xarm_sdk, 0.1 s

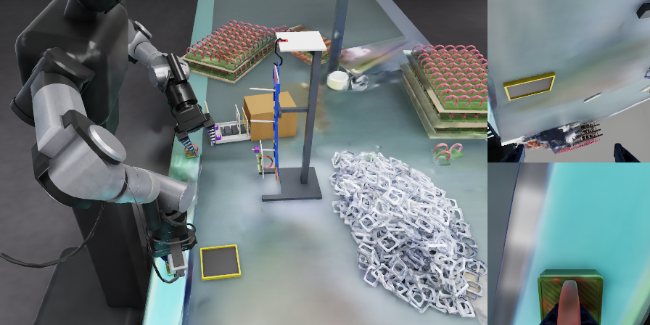R 206 -305 27, 0 0 -100, -96 -29 0, 12. L 282 26 154, 40 -68 -62, 92 28 29, 60. Camera 384 -1032 962, 1 78 -63, 100 -2 -1
right.set_servo_cartesian([205.6, -305.4, 27.1, -179.9, -0.2, -73.4])
right.set_gripper_position(95)
left.set_servo_cartesian([282.4, 25.5, 153.6, 155.0, 47.3, 88.2])
left.set_gripper_position(494)

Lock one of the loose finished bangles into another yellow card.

right.set_servo_cartesian([204.0, -305.1, 40.4, -180.1, 0.0, -73.7])
right.set_gripper_position(0)
left.set_servo_cartesian([285.3, 36.4, 151.9, 152.9, 46.3, 89.0])
left.set_gripper_position(504)
